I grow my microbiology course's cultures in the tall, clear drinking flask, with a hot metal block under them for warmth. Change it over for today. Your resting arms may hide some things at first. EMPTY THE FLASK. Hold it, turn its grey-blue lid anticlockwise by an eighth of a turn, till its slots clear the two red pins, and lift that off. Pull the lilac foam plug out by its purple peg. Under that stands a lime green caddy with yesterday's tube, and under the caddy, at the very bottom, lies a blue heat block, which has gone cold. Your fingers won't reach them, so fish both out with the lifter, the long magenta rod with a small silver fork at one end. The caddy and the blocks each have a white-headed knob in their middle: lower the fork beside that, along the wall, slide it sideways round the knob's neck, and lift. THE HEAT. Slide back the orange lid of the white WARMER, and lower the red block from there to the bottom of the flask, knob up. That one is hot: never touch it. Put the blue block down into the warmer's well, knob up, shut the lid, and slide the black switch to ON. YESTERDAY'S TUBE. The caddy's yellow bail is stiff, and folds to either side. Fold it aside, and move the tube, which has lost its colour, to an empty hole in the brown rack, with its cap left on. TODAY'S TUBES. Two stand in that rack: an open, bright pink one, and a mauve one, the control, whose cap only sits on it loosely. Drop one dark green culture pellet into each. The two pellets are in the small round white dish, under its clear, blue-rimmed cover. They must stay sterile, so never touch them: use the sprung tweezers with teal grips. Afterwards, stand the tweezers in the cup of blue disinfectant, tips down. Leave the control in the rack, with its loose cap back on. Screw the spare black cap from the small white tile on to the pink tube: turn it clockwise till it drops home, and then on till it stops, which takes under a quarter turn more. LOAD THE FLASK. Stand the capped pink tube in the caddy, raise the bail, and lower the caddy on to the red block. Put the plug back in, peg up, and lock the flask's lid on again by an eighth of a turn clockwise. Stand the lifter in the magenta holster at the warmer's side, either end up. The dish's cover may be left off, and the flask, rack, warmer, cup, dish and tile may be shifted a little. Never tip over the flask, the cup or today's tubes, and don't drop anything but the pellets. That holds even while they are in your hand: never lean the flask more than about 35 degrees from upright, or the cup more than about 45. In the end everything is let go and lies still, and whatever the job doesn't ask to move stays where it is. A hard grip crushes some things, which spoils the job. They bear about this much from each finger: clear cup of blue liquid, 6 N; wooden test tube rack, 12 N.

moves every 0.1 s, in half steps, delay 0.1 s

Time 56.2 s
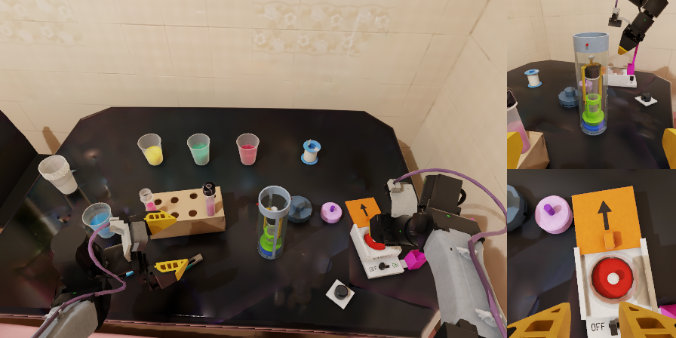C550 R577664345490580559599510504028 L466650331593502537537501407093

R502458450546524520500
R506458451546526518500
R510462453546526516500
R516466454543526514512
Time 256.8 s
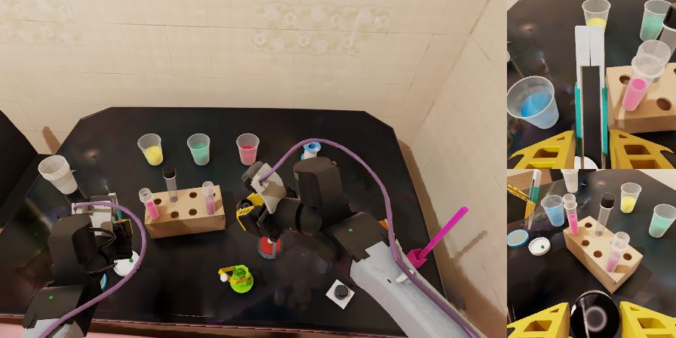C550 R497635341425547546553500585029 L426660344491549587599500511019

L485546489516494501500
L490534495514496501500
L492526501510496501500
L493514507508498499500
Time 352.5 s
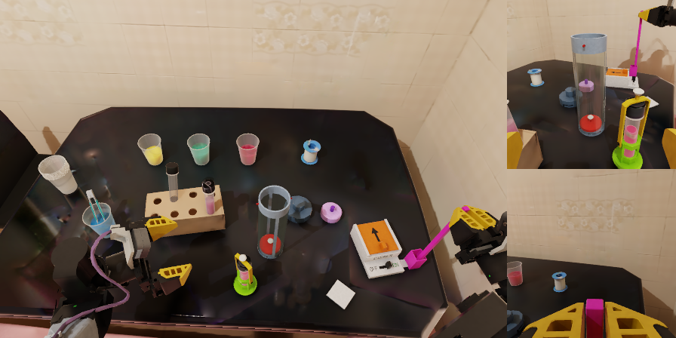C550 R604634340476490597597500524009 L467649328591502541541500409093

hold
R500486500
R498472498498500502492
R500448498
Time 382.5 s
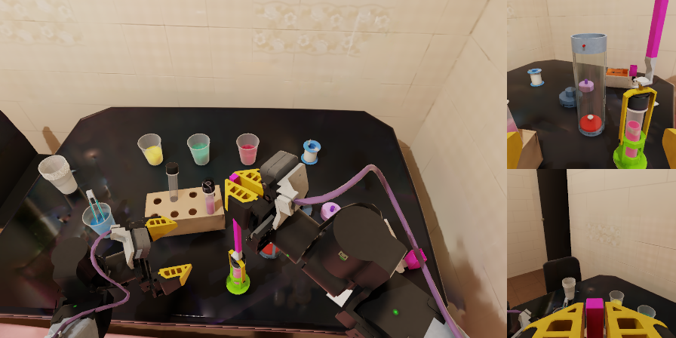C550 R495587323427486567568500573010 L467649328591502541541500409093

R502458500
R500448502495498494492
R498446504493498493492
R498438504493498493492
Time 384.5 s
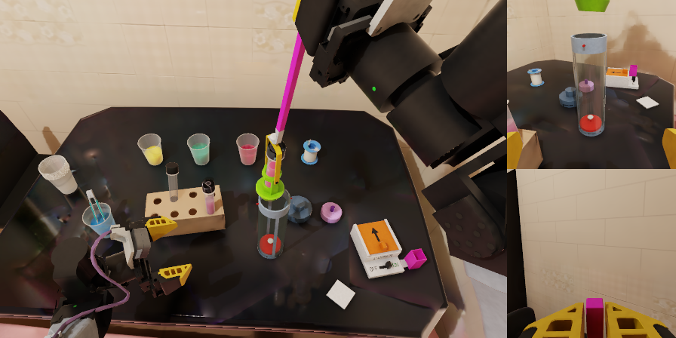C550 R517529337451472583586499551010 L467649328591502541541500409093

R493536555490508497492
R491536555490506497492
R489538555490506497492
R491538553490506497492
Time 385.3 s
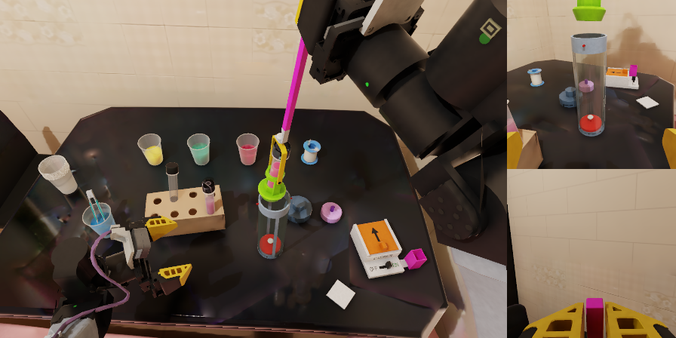C550 R517534342453476585588500548010 L467649328591502541541500409093

R502510518
R502510518
R499510516
R497510516
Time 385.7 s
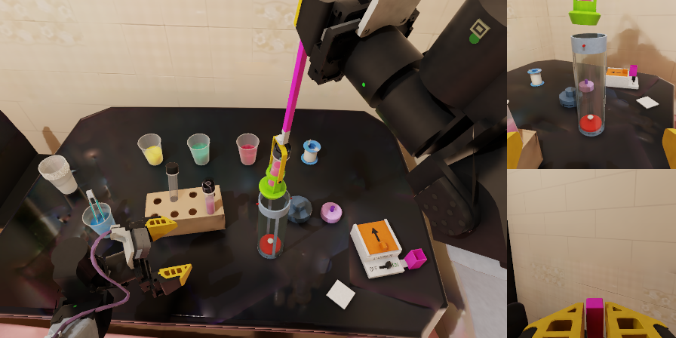C550 R518534343454476586588500547010 L467649328591502541541500409093

R498510518
R498510518
R497510516
R497510516
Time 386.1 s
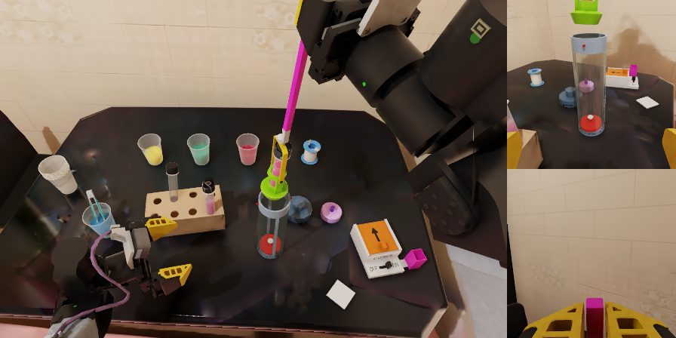C550 R518534343454476586588499547010 L467649328591502541541500409093

R497510514
R499506510
R497506508
R497506506
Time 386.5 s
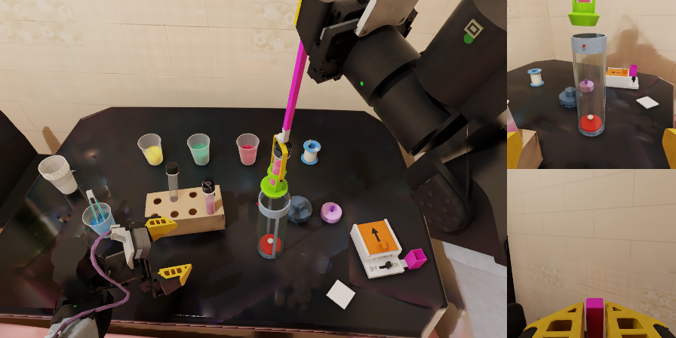C550 R518534344455476586589499547010 L467649328591502541541500409093

R497506506
R498504504
hold
hold
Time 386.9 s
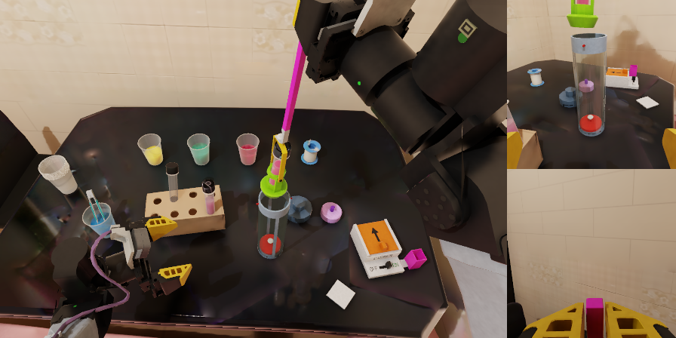C550 R518535345455477586589500546010 L467649328591502541541500409093

hold
hold
hold
hold
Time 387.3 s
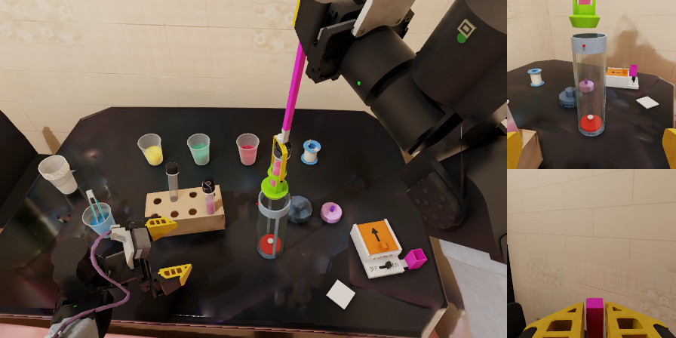C550 R518535345455477586589500546010 L467649328591502541541500409093

hold
hold
hold
hold
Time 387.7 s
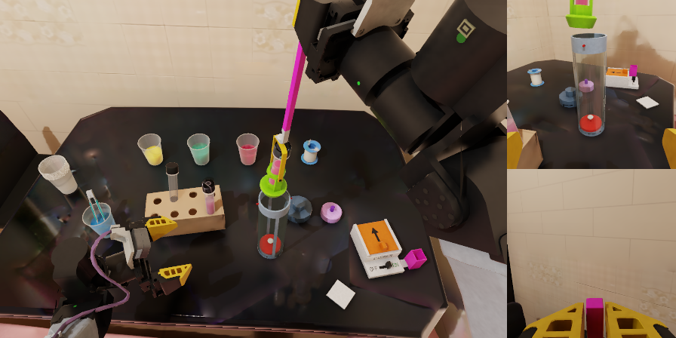C550 R518535345455477586589500546010 L467649328591502541541500409093

hold
hold
hold
hold
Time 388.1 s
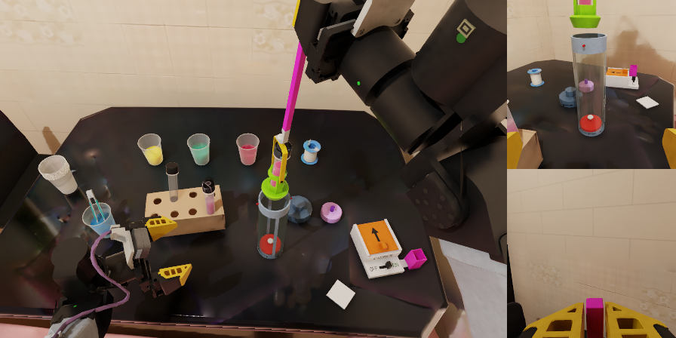C550 R518535345455477586589500546010 L467649328591502541541500409093

hold
hold
hold
hold
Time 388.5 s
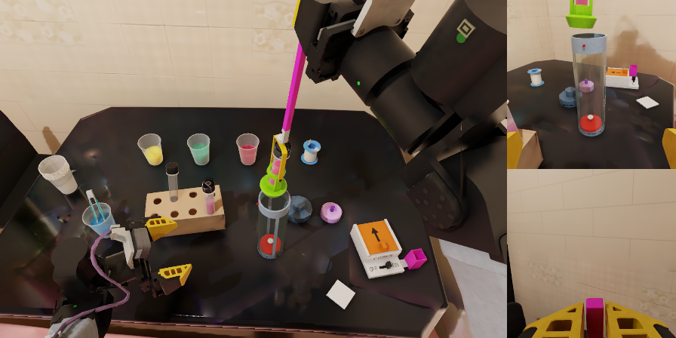C550 R518535345455477586589500546010 L467649328591502541541500409093

hold
hold
hold
hold
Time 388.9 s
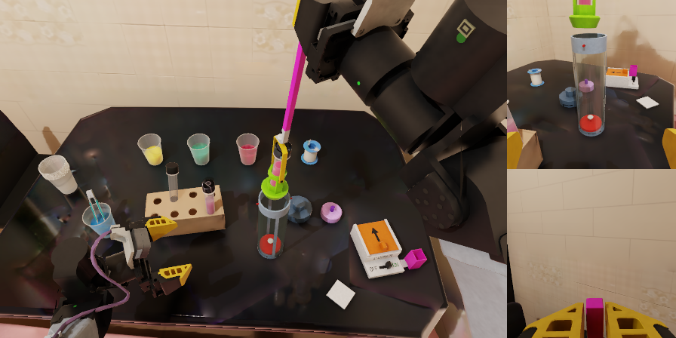C550 R518535345455477586589500546010 L467649328591502541541500409093

hold
hold
hold
hold
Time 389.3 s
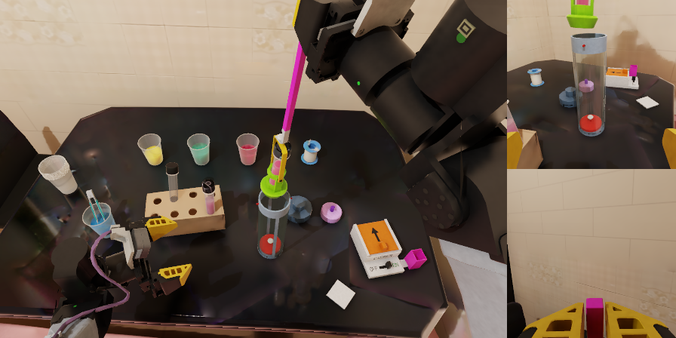C550 R518535345455477586589500546010 L467649328591502541541500409093

hold
hold
hold
hold
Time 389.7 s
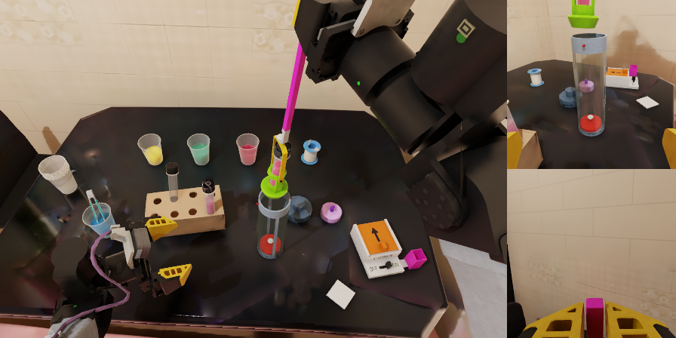C550 R518535345455477586589500546010 L467649328591502541541500409093

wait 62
R500500498
R500502496
R497502494
R501504492
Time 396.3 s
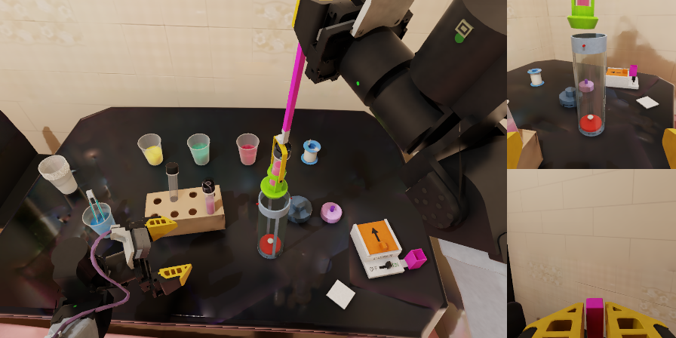C550 R517536346455478587589500546010 L467649328591502541541500409093

R503500484
R504500480
R508492471508498505492
R513486467510498505491
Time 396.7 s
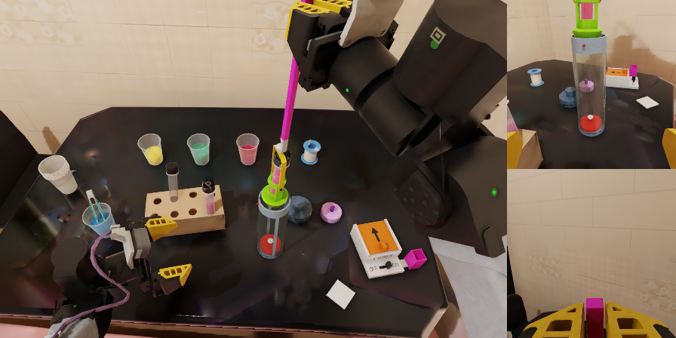C550 R516541347455483587589500546010 L467649328591502541541500409093

R513482467513500507491
R513474469513500507491
R512478473510498505492
R510482475510500505491
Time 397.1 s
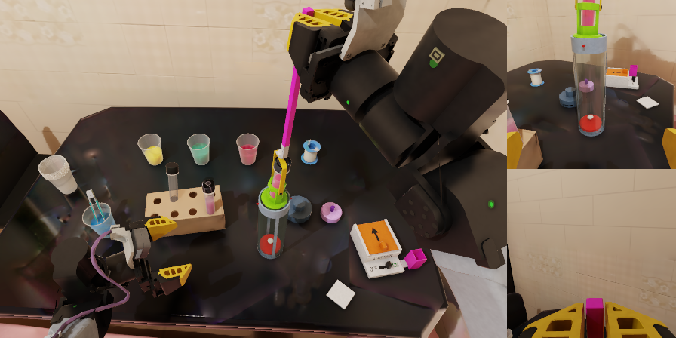C550 R517543346455481587589500546010 L467649328591502541541500409093

R508488475508498505492
R508488477508500505492
R510480475508500505492
R510478475510500505492
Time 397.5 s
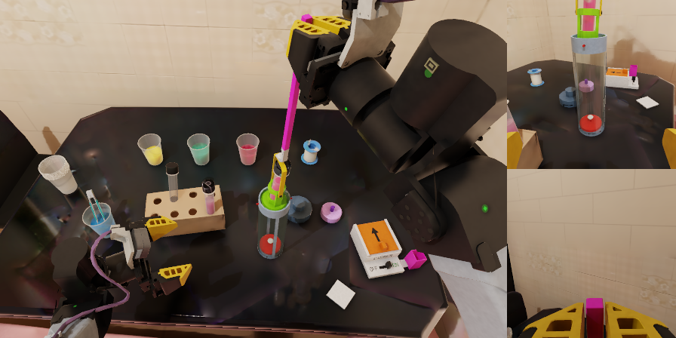C550 R517545346455482587589500546010 L467649328591502541541500409093

R510476475510498505492
R510476475508498505492
R508472475508498505491
R508474475508498505492
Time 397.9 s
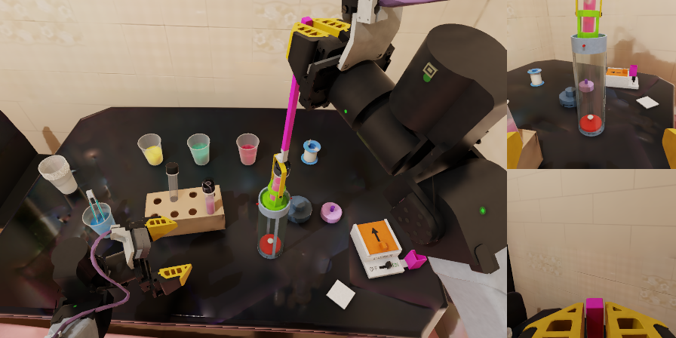C550 R517545346455481587589500546010 L467649328591502541541500409093

R508474475508498505492
R510474475508500505492
R508476477508500503492
R505480484506500503492
R501488492
hold
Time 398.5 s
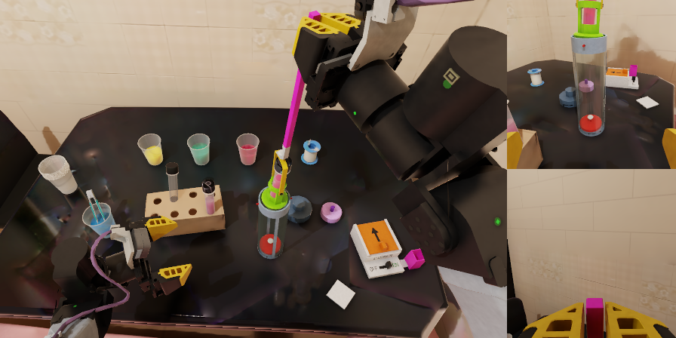C550 R518542343455477586589500546010 L467649328591502541541500409093

hold
hold
hold
hold
hold
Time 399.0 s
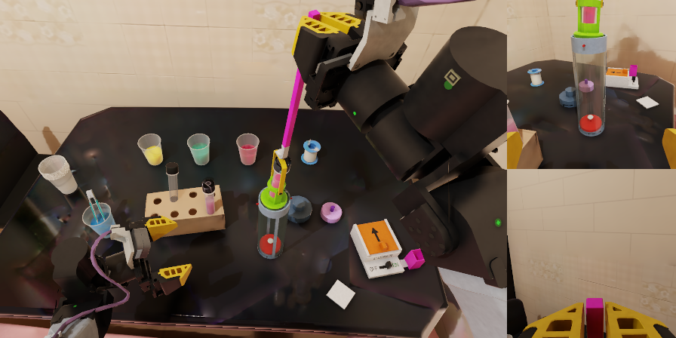C550 R518542343455477586589500546010 L467649328591502541541500409093

hold
R498504504
R498506504
R496506504
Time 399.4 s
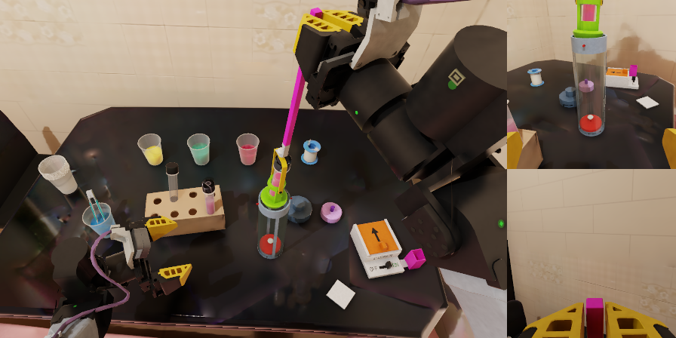C550 R518541342455476586589500546010 L467649328591502541541500409093

R495512508
R491518511500498500492
R489532517
R489548517
R493552509498498498492
R500542498
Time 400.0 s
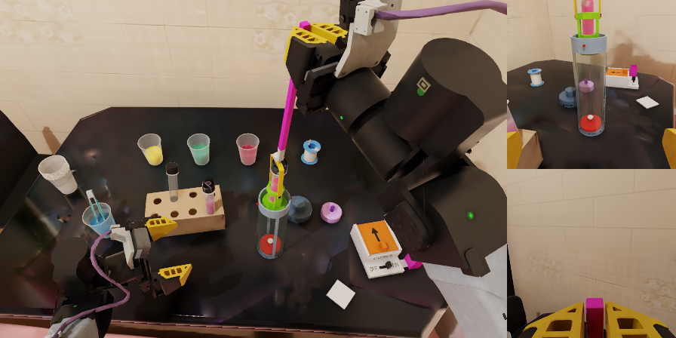C550 R516550347455481587589500546010 L467649328591502541541500409093

R501532492504498502491
R503530492504498502492
R498542498502498500491
R495556506500498500492
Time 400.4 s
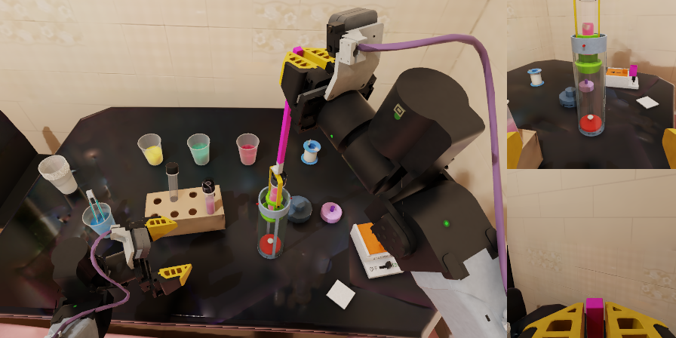C550 R515557348455482587589500546010 L467649328591502541541500409093

R491570513496498498491
R489574517496498496492
R493550509
R496550502502498500491
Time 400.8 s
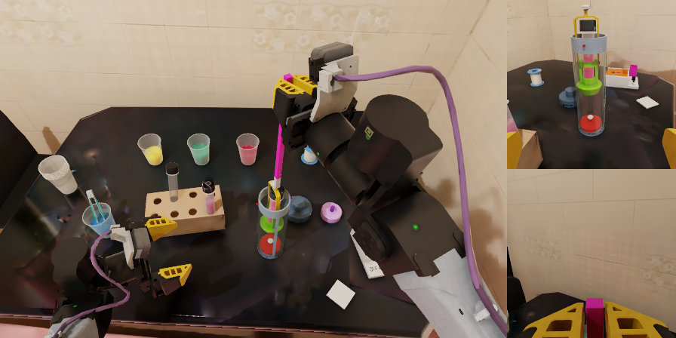C550 R513571352454489588589500546010 L467649328591502541541500409093

R498552498
R501542494504498502492
R501542494
R503536492506498503492
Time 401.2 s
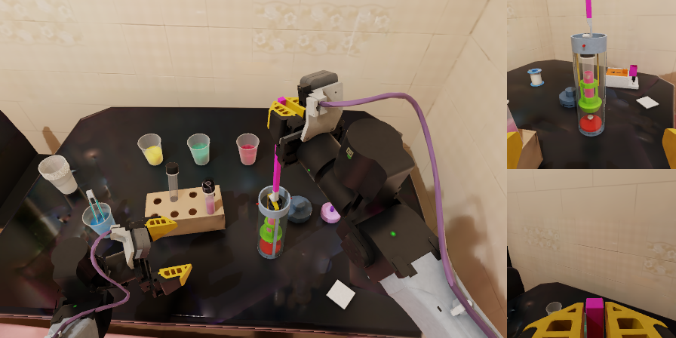C550 R512581354454491588589500546010 L467649328591502541541500409093

R503538488506498501492
R501532492502498502492
R500522496502498500492
R500516496
